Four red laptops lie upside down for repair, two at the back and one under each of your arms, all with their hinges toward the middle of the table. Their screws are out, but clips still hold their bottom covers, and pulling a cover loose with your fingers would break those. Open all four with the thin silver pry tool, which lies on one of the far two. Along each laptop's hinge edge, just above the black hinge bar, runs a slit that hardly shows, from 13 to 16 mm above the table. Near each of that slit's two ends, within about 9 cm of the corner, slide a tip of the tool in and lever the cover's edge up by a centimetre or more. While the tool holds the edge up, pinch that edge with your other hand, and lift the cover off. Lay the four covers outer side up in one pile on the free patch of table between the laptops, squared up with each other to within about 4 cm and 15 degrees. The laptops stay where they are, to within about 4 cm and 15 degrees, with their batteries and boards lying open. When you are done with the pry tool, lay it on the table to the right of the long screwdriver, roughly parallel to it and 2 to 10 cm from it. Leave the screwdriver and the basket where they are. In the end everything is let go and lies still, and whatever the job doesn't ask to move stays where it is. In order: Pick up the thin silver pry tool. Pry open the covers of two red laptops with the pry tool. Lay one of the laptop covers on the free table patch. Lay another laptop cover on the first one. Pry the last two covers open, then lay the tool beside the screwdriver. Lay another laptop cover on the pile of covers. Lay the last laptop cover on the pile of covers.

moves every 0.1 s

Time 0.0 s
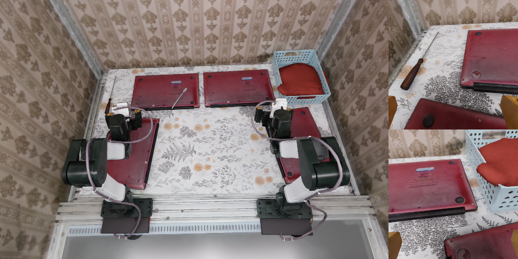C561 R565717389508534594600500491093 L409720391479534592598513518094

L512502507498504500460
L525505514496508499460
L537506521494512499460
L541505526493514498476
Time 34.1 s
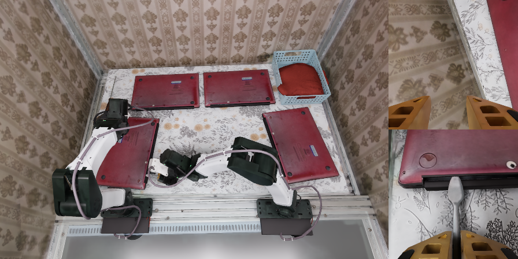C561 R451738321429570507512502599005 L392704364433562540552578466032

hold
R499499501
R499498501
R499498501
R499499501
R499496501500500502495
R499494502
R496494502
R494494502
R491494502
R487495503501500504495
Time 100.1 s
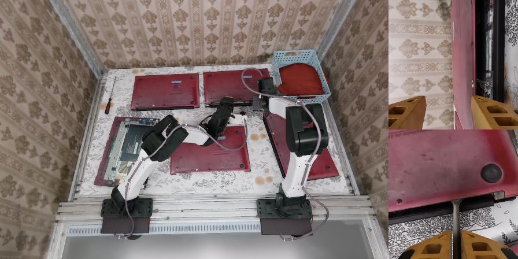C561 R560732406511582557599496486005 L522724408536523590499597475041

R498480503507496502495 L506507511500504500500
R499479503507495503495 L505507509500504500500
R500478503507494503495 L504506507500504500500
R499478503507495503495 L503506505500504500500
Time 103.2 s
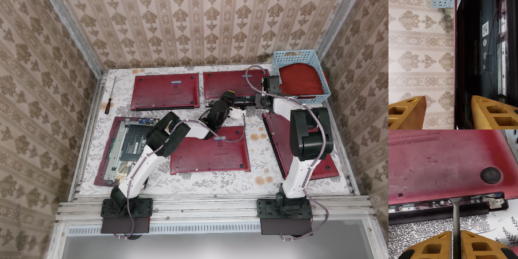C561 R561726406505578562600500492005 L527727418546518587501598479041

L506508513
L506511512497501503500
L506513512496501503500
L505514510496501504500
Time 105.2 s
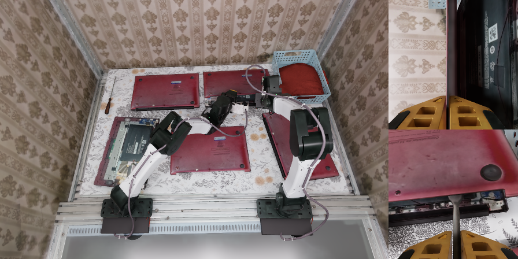C561 R561726407505578563600500492005 L530728425547519586500598478003

R500502498 L499481499507500501499
R500502498 L499478499508500501499
R501502498 L499474499509500500499
R500502498 L499475499508499499499
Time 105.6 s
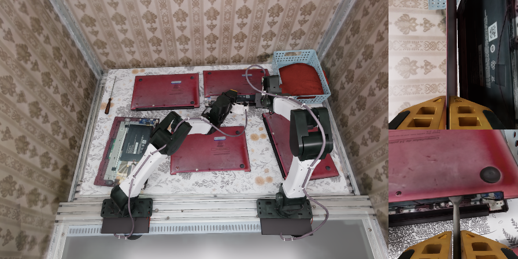C561 R561726407505578563600500492005 L530728425547519586497598480003

R500502498 L499476499508499498499
R500502498 L499476499507499498499
R501502498 L499476499507499497499
R500502498 L499477498506499497499
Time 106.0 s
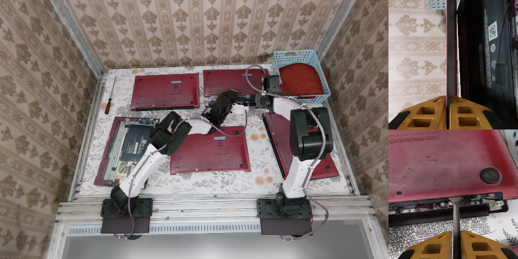C561 R561726407505578563600500492005 L530728425547518586496598481003

R500502498 L500477498506500497499
R500502498 L500477498506500497499
L500477499505500497499
L501477500505499496499
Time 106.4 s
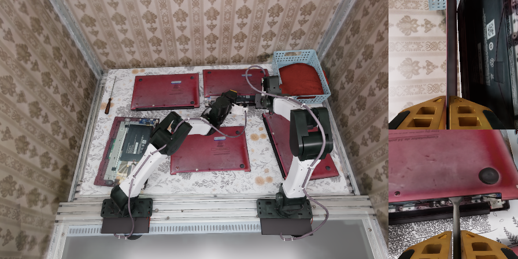C561 R560727406505578562600500493005 L529728424547517586495598483003

L501477500504499496499
L501478501503499496499
L501479501503499496499
L501481502503499496499
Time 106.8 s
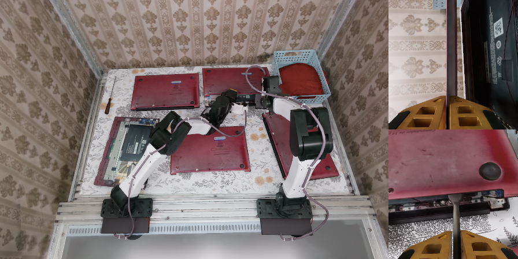C561 R560727406505578562600500493005 L529725425547515587496599485003

L501486501502500496499
L500493501
hold
hold
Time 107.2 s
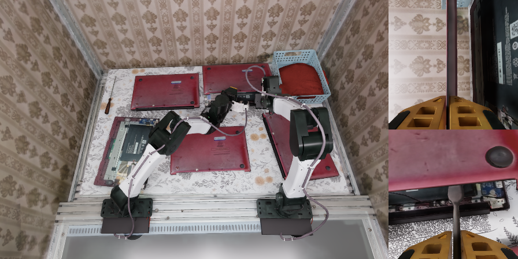C561 R560727406505578562600500493005 L529722425547513587498599487003

L501502500
L501502500
L501502500
L502502499
L502501499
L501502500
hold
R503499488 L501500500
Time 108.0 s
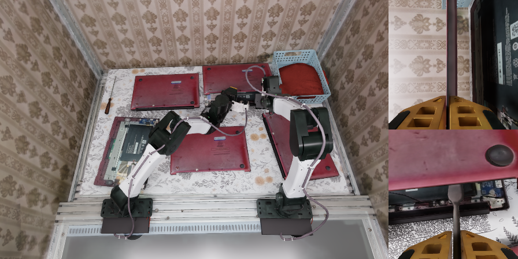C561 R561727406505579562600500493005 L529722425547513587499599486003

R505499477 L501499500
R508495465 L501498500
R510482465505500501495 L500497500
R509474477509500501495 L500496500
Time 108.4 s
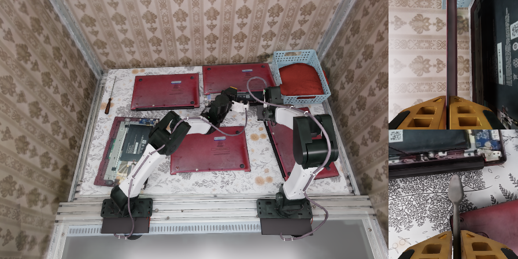C561 R563731392506582556600498492005 L529722425547513587499599486003

R512464484509500501495 L500494501
R513458487508499501495 L500493500
R510465492506498501495 L501493500
R509463494503498502495 L501492500
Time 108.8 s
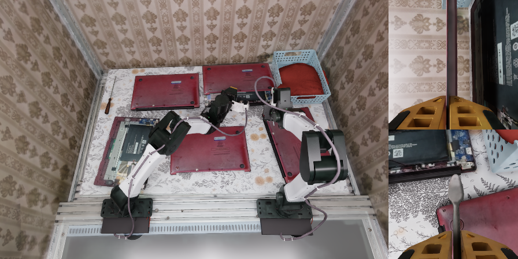C561 R567721389508577563599498490005 L529722425547513587499599486003

R507465495499497502495 L500491500
R509457497498497502495 L500490501
R510442503501497502495 L499489499
R509436504503497503495 L499489498
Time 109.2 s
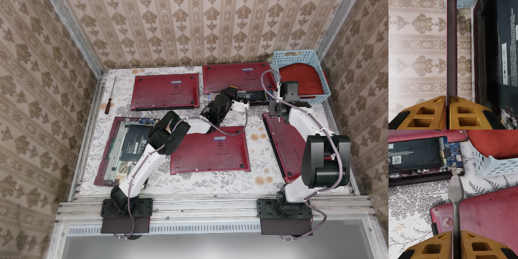C561 R571712389508578562599497490005 L529720425547512587500599487003

R509439501502497503495 L498491496
R504458496500497503495 L498495496
R504460495499497502495 L494496489496499503499
R504457495499496502495 L490495481493499503499
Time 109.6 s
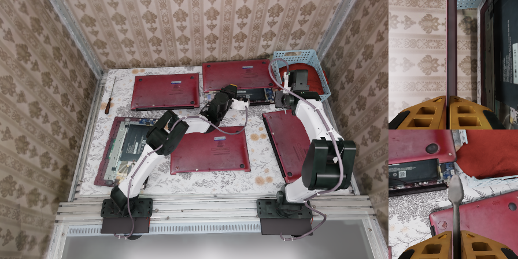C561 R574701390508578561599498490005 L528717424547511587501599487003

R504460497500497502495 L486492470492499503499
R501469498502497503495 L485488463491499502499
R497486495500497503495 L489492471493499502499
R496490494499497503495 L487498470493498502499
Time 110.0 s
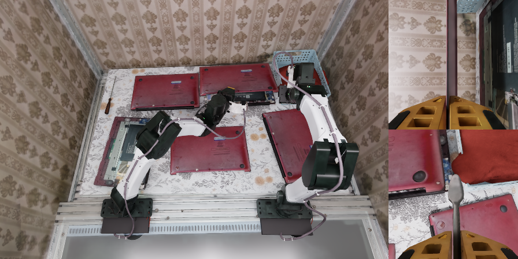C561 R576695390508578562599498490005 L525709414548514586502598482003

R497488496501497503495 L483506468493497503499
R497487498502498503495 L480513468492497505499
R498486500503498502495 L481509465494497504499
R498486501503499501495 L481504463495497503499
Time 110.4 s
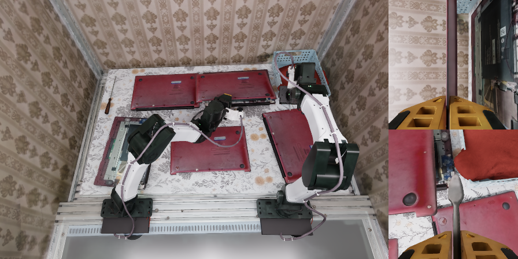C561 R575694389505579561600500492005 L520710403548520586501597477003

R499488501 L480503464496497503499
R500493500 L480501464497497502499
L479501463497497502499
L479503466497497502499
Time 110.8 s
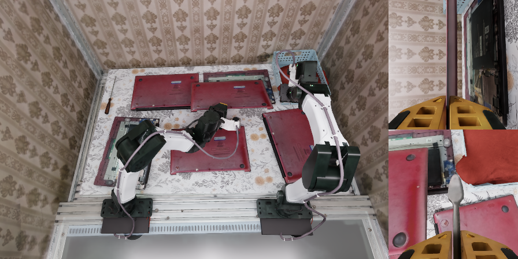C561 R575691389505578563600500492005 L514708390547523585499596474003

R491505502501503500495 L480502465498497501499
R482509504502506500495 L479503464498496501499
R477511505503508499495 L479504465498496501499
R468516508505512499495 L479505466498496502499
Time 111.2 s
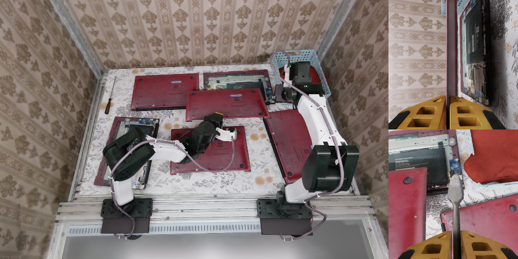C561 R570692389505578563600501491005 L510707379548525584500596472003

R467518510506516498495 L478505467499496502499
R467518512508519498495 L477507467499496502499
R468519514508521498495 L477509466499496502499
R469525515508523498495 L477509466499496502499
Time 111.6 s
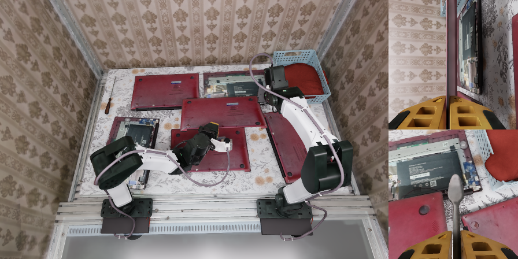C561 R555695392512574566598501481005 L504706366548525584500596472003

R469530515507524498495 L477509466499495502499
R468529514507524498495 L476510467500495503499
R469524515509524498495 L475513468500495503499
R468518517511524498495 L474516468500495504499
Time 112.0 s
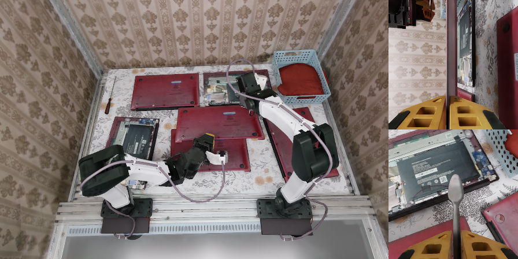C561 R541704395523573564594500466005 L499706354549524584502596472003

R467513517512524498495 L475517470501494504499
R466514515512524498495 L476517472501494504499
R467518511510524497495 L476517474502494504499
R483517504506519495495 L479515485502494504499
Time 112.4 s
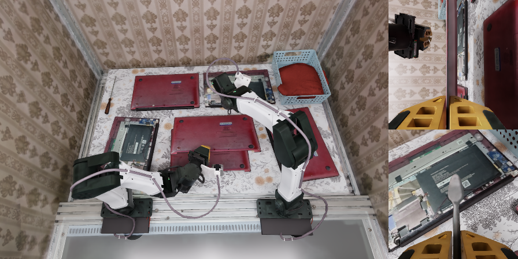C561 R526706402531567567587508452005 L495709343549523584501596473003

R484520500505518494495 L481514490502493504499
R483521499505519493495 L482514491502494504499
R475522502505520493495 L482516488503494505499
R481522497503514492495 L485515491502496506499
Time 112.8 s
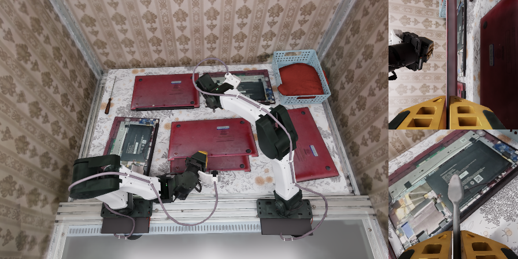C561 R516709406539564566579513441005 L493710339548521585503597474003

R488522493502513491495 L487512498502495505499
R495520492501513490495 L488511503501495506499
R491518497502513490495 L489512502501495506499
R491521494501511490495 L489513502501496507499
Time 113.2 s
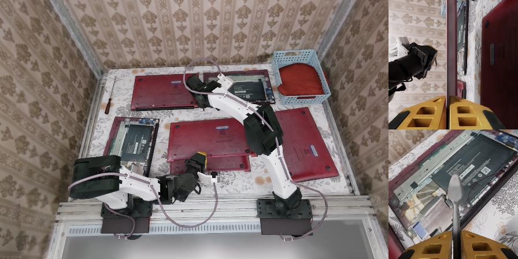C561 R510710409545563564572516433005 L492710338547520586505597475003

R494521490500509489495 L490514502501497507499
R498519489499507488495 L491513501500498507499
R500517491500506488495 L495511500500498506499
R500517492500506488495 L497509500500499505499
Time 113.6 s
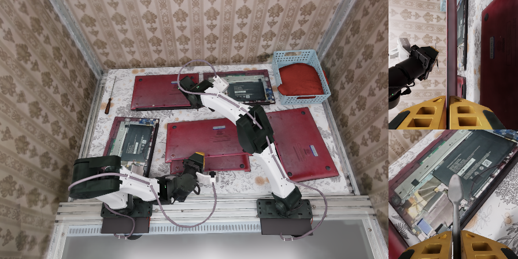C561 R507712409548562562568517429005 L490711339544520587503597476003

R499518492499505488495 L498508500500500505499
R498519492499505488495 L499508500500500504499
R500518491498504488495 L500506500500500503499
R503517490498503488495 L500504500
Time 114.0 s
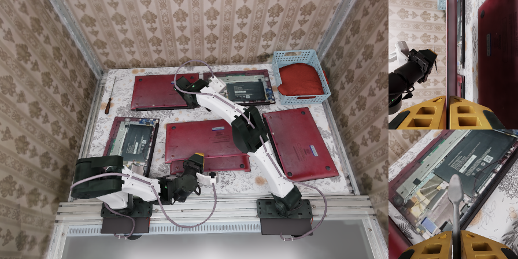C561 R504713410550562560565518427005 L490713339543522588501597476003

R506516490498502487495 L500501500
R506515490498501487495
R505515492499501488495
R504515492499500488495
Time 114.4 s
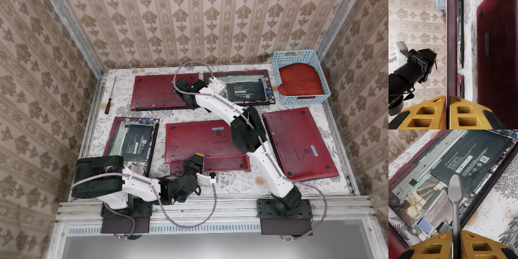C561 R505714409553561559565516426005 L490713339543522587500597476003

R504513493499500490495
R504508496499500492495
R506504498500500495495
R505503499499501496495
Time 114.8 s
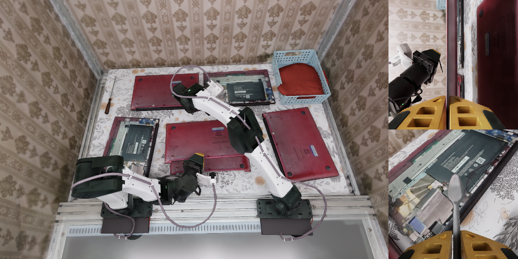C561 R505717407557557559566511426005 L490713339543522587500597476003

R503502499
hold
R500498501
R499496502
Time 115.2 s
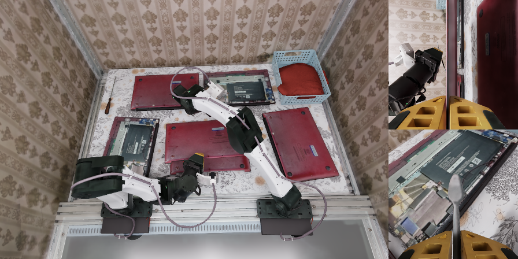C561 R506719407559556558566508425005 L490713339543522587500597476003

R498496502
R498496502
R499497502
hold
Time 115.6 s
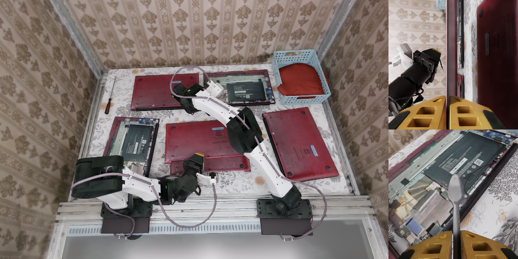C561 R505717407558556559566510426005 L490713339543522588500597476003

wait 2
L500505500
L500511500
L500519500
L499524499
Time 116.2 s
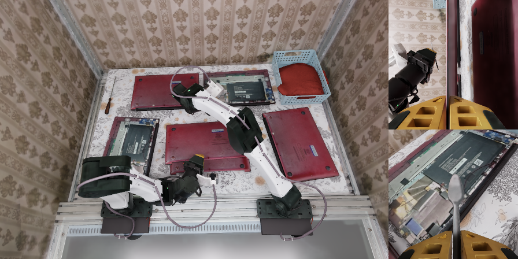C561 R505717407558556559566510426005 L489718339542523587497597475003

R500507500 L500522499
R500514500 L501517500500500496499
R500524499 L502511500500500495499
R499533499 L502507500500500494499
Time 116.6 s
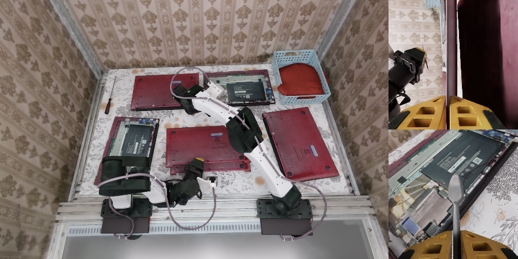C561 R506720407559556558566508425005 L489725338542524587496597475003

R498538501 L501503500500500495499
R496539503501500503495 L501500500500500496499
R496540503502500504495 L500499500500501497499
R496540503502500504495
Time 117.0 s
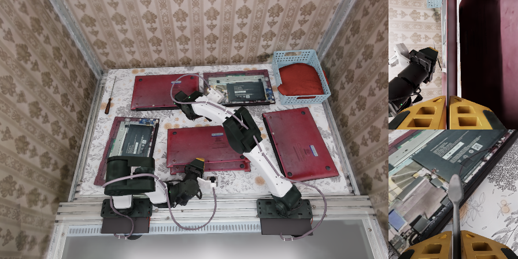C561 R506729406559556558566507425005 L490725339543523588498597476003

R496535503502500504495 L499501500500501498540
R495532503502500504495 L500502500500500499540
R496526502501500504495 L500502500500500499540
R497522501501500503495 L499503500500500500525
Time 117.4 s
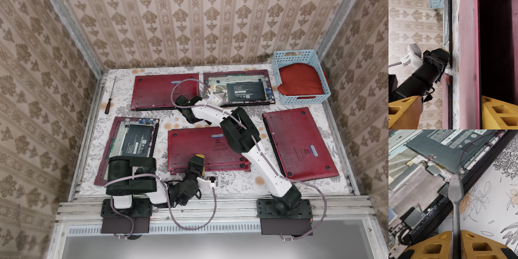C561 R506736407559556558566508425005 L490725339543521588500597476054

R497517501501500503495 L499503500497501503517
R498514500 L500505499494501505505
R499513500 L501507499490502509500
R499512499 L504507498486502511500
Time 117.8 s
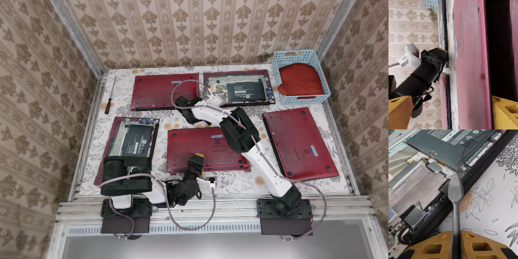C561 R505737407558556559566509425005 L489726338542527586495596473065

R499511499 L506509498482503513500
R499511499 L504514498479503516500
R499509499499500502527 L500519497477503519500
R499506500500500502527 L497522496475503521500
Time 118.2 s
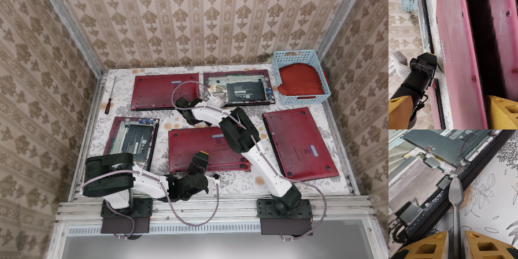C561 R505739407558557559566510425021 L492727338540545580484589458065

R499495500500500501519 L495520495474502520500
R499485500 L492518494473501519500
R502472499500499499500 L491514492472501517500
R504460498500498498500 L489512491472501516500
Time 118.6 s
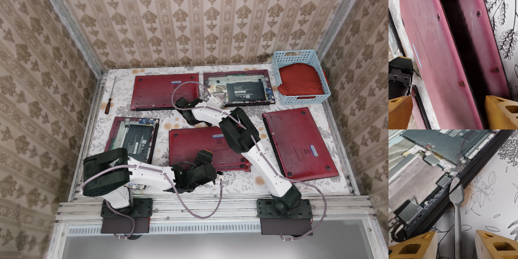C561 R505740407557557558566510425031 L493730339533567567470574440065

R512453493500493494500 L488512490471500516500
R521447489500489491500 L488513488470500516500
R528444486502484487500 L487514486471500516500
R528444492506481486500 L484516482472500516500
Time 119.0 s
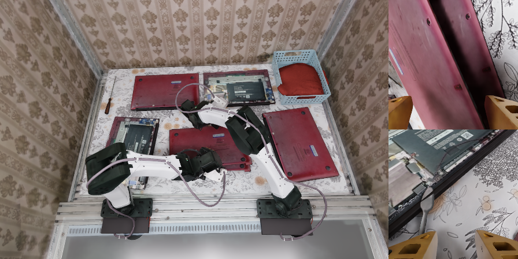C561 R512735400557557559572499431031 L493730339526581552464558427065

R529448495508480485500 L481514477475500515500
R529450498509479485500 L479510473479500513500
R528450500510479484500 L478503472484499510500
R527449502510479484500 L478496472488498508500
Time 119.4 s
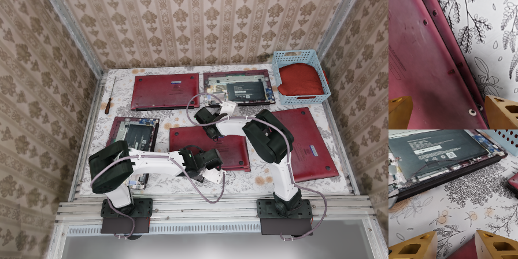C561 R526730389551548571586482452031 L490733335518591538459542419065

R521451505511479485500 L481488475492498505500
R516454507511479485500 L484480477495498503500
R510458509511479485500 L486481483496498502500
R505462510510478485500 L487487488496498502500
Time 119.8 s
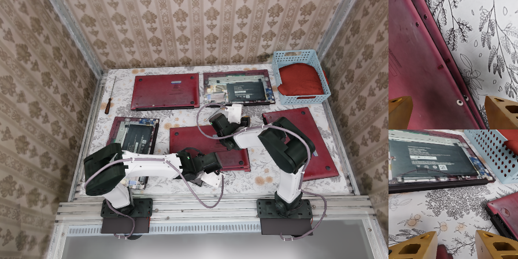C561 R535727385542539582589466470031 L489730330519591537459541419065

R502464510510478486500 L487493491496498504500
R501464510510477487500 L487494492496498504500
R500463510510476488500 L488494492496499504500
R499461510511476488500 L489494492496499503500
